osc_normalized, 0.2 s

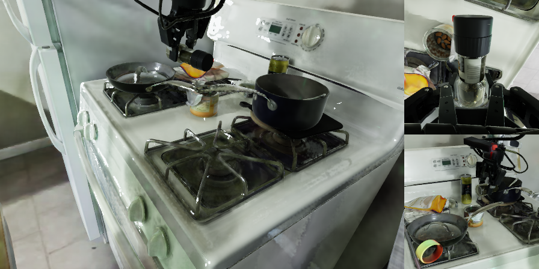R 567 150 180, 1 22 -98, -98 -18 -5, 45. Camera 227 -363 342, 54 66 -53, 79 -61 5

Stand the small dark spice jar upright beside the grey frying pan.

[-0.192, 0.018, -0.060, 0.002, 0.024, -0.092, 0.90]
